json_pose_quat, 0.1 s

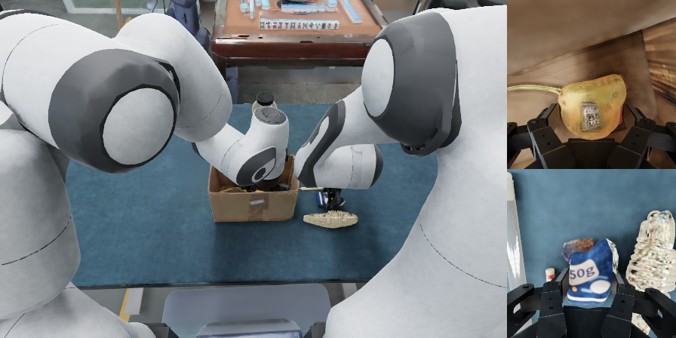R 409 -263 23, 0 -2 -100, -100 -2 0, 46. L 394 -66 36, 0 0 -100, -32 -95 0, 74. Camera -85 -18 779, 62 -2 -78, -1 -100 2
{"right": {"position": [0.409, -0.263, 0.023], "rotation": [0.010, 0.713, -0.701, 0.007], "gripper": 0.046}, "left": {"position": [0.394, -0.066, 0.036], "rotation": [0.001, 0.987, -0.163, 0.001], "gripper": 0.074}}

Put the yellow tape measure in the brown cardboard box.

{"right": {"position": [0.409, -0.262, 0.047], "rotation": [0.011, 0.714, -0.700, 0.008], "gripper": 0.051}, "left": {"position": [0.394, -0.066, 0.056], "rotation": [-0.001, 0.987, -0.163, 0.000], "gripper": 0.083}}
